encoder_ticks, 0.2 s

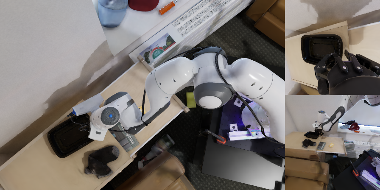R joints -11 63 29 -85 -58 157 -86, 749 199 35, 36 9 -93, -66 -67 -32, 35. Camera 484 232 1409, 4 -16 -99, -97 -23 0
1921,2767,2379,1084,1389,3829,1072,35

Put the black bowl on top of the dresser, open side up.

1907,2720,2386,1033,1393,3828,1080,36
